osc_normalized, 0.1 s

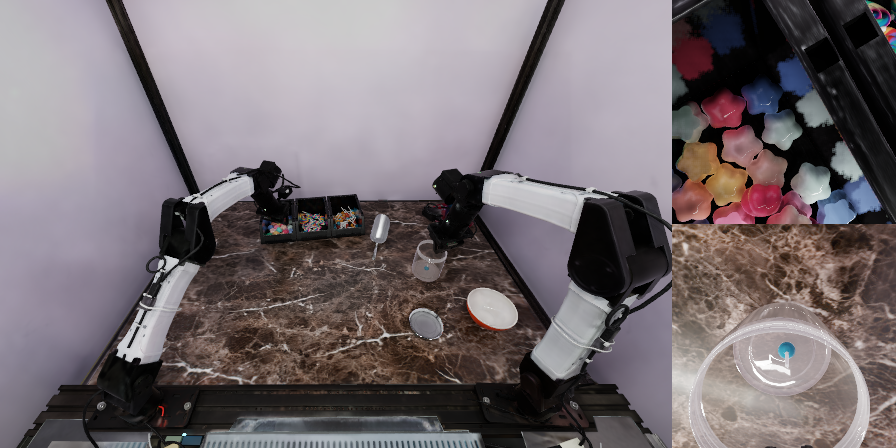R 348 -290 118, 19 6 -98, 29 -96 0, 12. L 555 195 53, 33 -21 -92, -38 -92 7, 31. Camera -173 2 651, 76 0 -64, 0 -100 0

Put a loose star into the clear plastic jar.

[-0.010, -0.002, 0.002, 0.012, -0.035, 0.003, 0.75, 0.001, 0.001, -0.023, 0.002, 0.005, 0.000, 0.36]
